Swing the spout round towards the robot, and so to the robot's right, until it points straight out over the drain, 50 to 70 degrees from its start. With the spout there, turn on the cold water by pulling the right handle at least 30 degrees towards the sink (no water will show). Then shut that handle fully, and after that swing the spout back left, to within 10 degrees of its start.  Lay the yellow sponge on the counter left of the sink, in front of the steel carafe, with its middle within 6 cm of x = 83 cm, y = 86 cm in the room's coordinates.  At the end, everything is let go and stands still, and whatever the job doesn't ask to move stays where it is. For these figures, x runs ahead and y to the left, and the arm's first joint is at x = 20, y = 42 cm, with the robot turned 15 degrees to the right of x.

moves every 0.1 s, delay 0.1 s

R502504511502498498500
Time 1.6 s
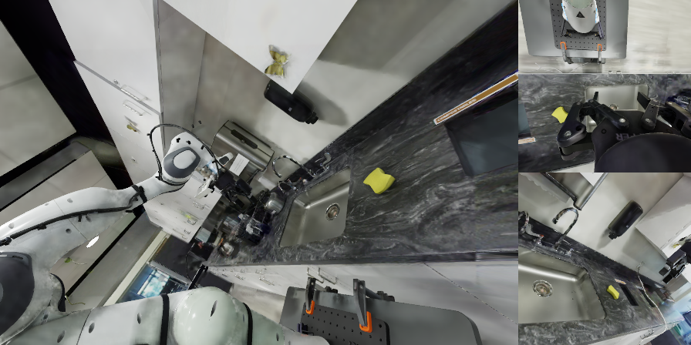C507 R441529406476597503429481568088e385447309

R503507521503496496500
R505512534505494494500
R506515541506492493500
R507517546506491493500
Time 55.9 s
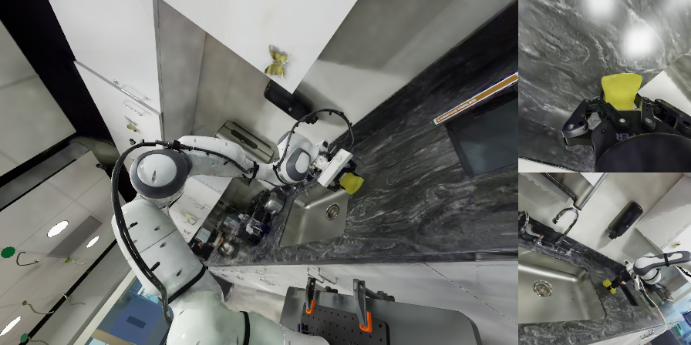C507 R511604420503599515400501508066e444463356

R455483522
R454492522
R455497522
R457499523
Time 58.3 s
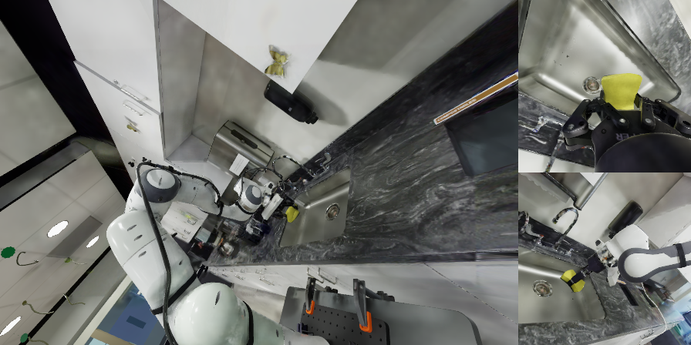C507 R438596468501599516400500508066e418458371

R467509533
R467509534
R467509534
R466509534
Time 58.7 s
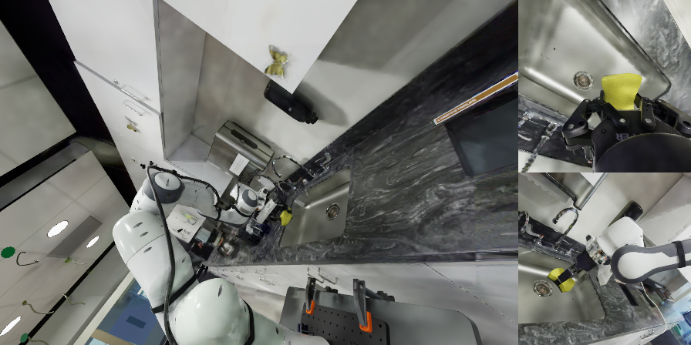C507 R427596476501599516400500508066e415461376

R466509534
R466509534
R466509534
R466510534
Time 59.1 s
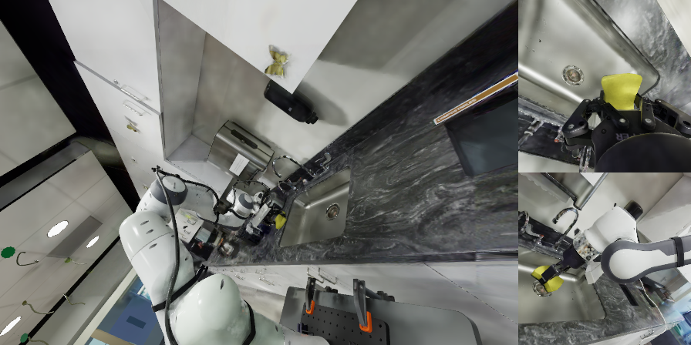C507 R415596485500599516400499508066e411464380

R466510535
R466511535
R466511535
R466511536
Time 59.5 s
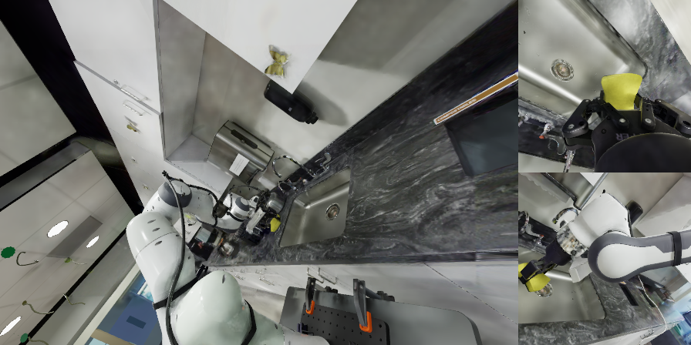C507 R403596493500599516400499508066e407467385

R465511536
R465511536
R465511536
R465513536
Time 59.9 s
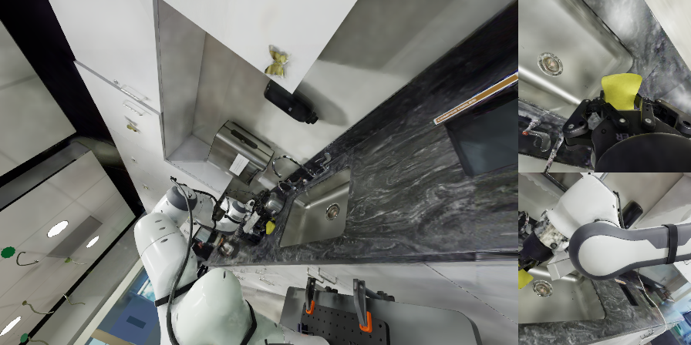C507 R392596502500599516400499508066e403472390

R465515536
R466522535
R467527534
R478526526
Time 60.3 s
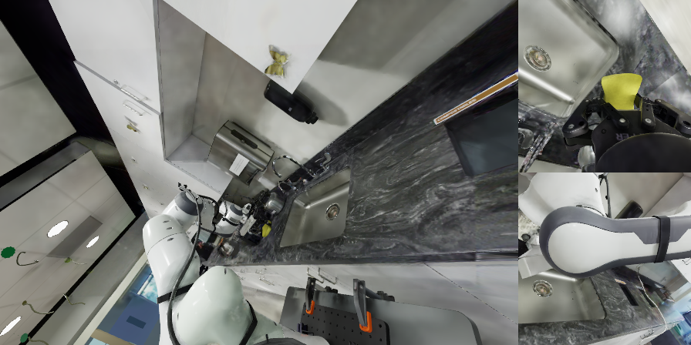C507 R381597510500599516400499508066e399479396

R484531522
R490532519
R492532517
R493528514
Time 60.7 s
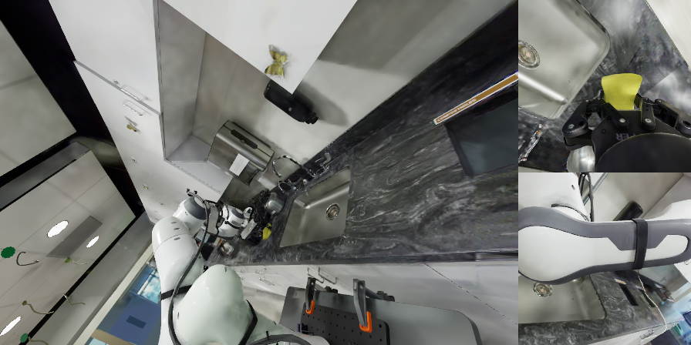C507 R375603515500599515400498508066e396486400

R494526511
R496524509
R497522507
R498521506
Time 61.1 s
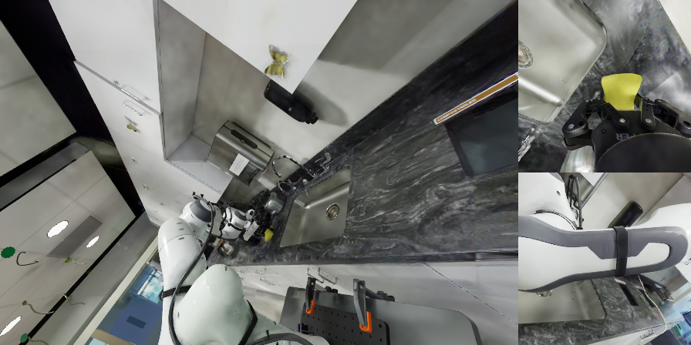C507 R373608517500599515400498508066e395491403

R499520506
R499519506
R498519506
R499517505
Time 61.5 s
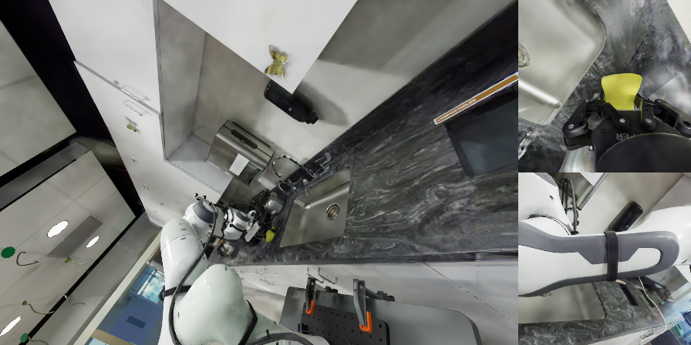C507 R372611517500599515400498508066e394494404

R499515505
R500513504
R500511504
R500510504
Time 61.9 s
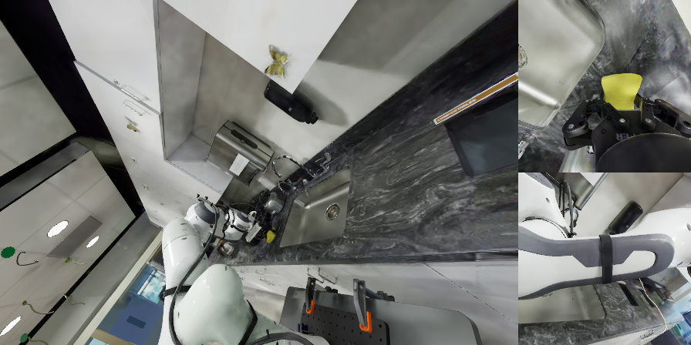C507 R372612518500599515400499508066e394495404

R500510504
R500510503
R500510502
R500507502
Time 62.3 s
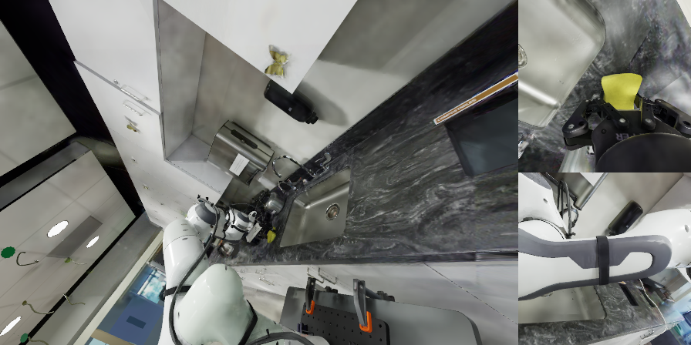C507 R372614518500599514400499508066e393496405

R500503501
hold
R501498500
R501498499
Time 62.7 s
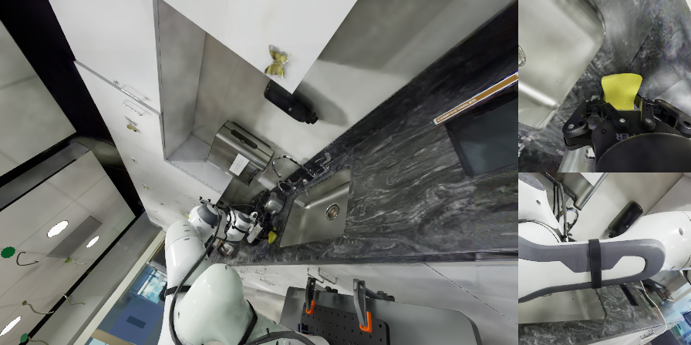C507 R372615519501599514400500508066e393499405

hold
R500499498
R500499498
R500499498
R500499498
R500499498
R500499498
R500499498
R500499498
R500499498
R500499498
R500499498
R500499498
R500499498500499500522
R500499498500499500522
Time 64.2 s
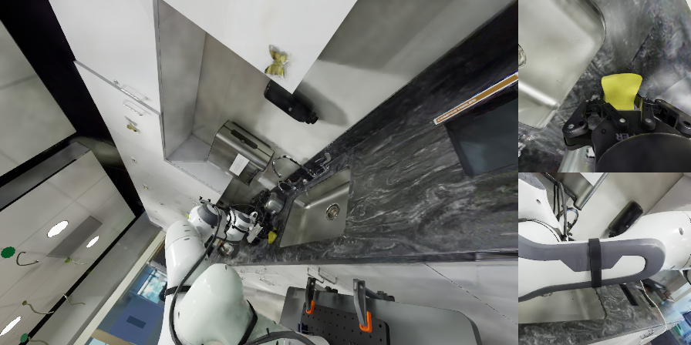C507 R372615519501599514400500508066e393499405

R500499499500499500522
R500499500500500500516
R500499500500500500506
hold
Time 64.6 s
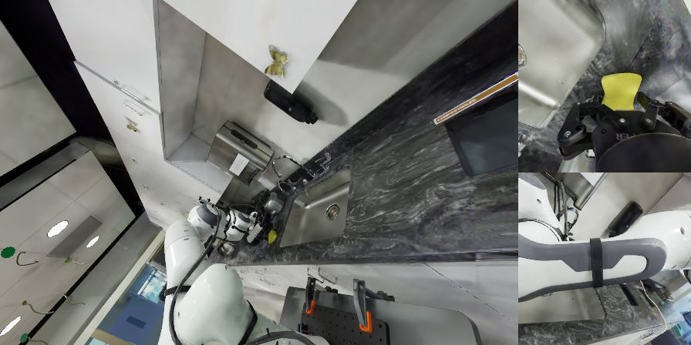C507 R372615518501599514400500508088e393498405

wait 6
R500491499
R500481498
R500467495
R499456492
R499449490
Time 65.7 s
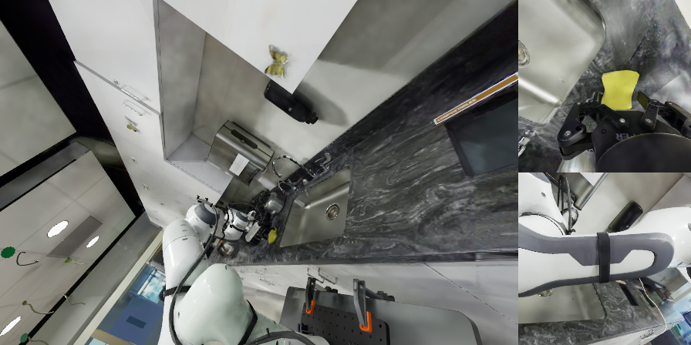C507 R372610519502599514400501508087e393495404

R499446488
R499452487
R498460487
R498476489
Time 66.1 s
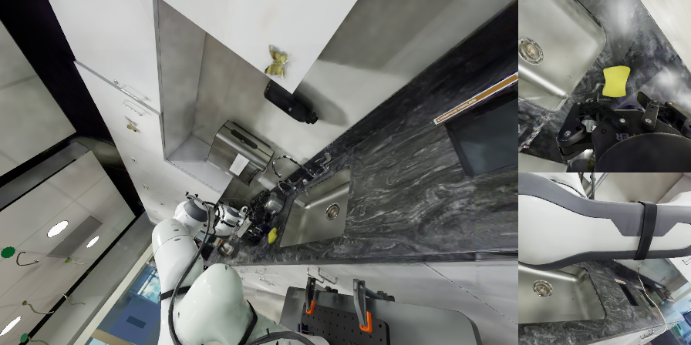C507 R372594517503599515400502508087e393486400

R497489492
R497499495
R497503497
R497503498
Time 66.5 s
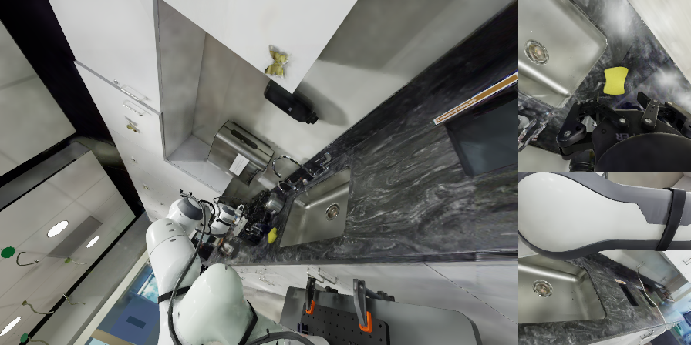C507 R373590515503599514400502507087e393482397

R496501499
R496500500
R496500501
R497500501
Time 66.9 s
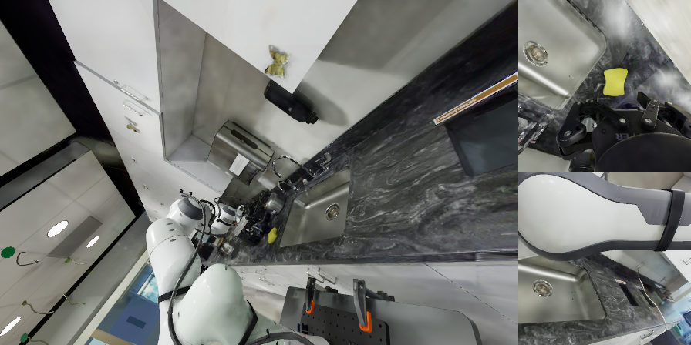C507 R372590515503599514400501508087e394482397

hold
hold
hold
hold
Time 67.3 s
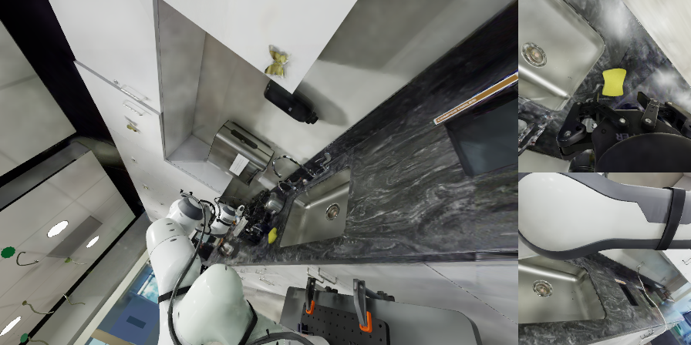C507 R372590515502599513400500509087e394482397

hold
hold
hold
hold
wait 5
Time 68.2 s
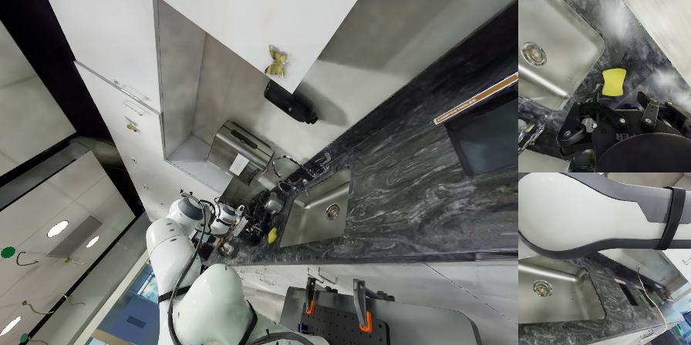C507 R372590515501599513400500508087e394482397

hold
hold
hold
hold
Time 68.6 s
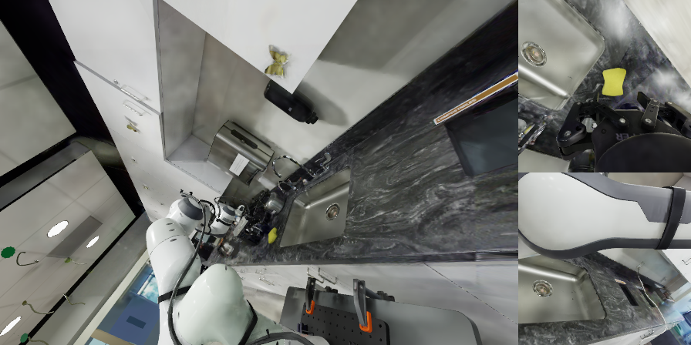C507 R372590515501599513400500508087e394482397

done
